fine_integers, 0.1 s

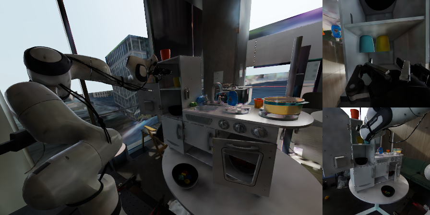R 682 123 720, 93 -26 -27, 28 96 5, 87. Camera -75 -370 681, 75 61 -24, 60 -79 -11
68230,12268,72000,2958,18204,-1556,8719

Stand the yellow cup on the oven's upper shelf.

69420,12903,70618,3010,18328,-1575,8742
